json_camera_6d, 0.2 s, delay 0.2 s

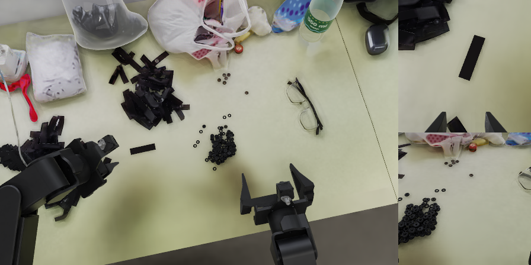R 142 87 857, -18 -79 59, 98 -20 4, 99. L -188 55 871, 45 -16 88, 55 83 -13, 29. Camera 926, 0 -27 -96
{"right": {"position": [0.142, 0.087, 0.857], "rotation": [-0.081, -0.585, -0.807, 0.980, -0.196, 0.044], "gripper": 0.099}, "left": {"position": [-0.188, 0.055, 0.871], "rotation": [0.706, -0.539, -0.460, 0.548, 0.827, -0.129], "gripper": 0.029}}

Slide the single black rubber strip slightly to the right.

{"right": {"position": [0.142, 0.087, 0.857], "rotation": [-0.081, -0.586, -0.807, 0.980, -0.196, 0.044], "gripper": 0.099}, "left": {"position": [-0.144, 0.027, 0.906], "rotation": [0.817, -0.413, -0.403, 0.331, 0.907, -0.259], "gripper": 0.030}}
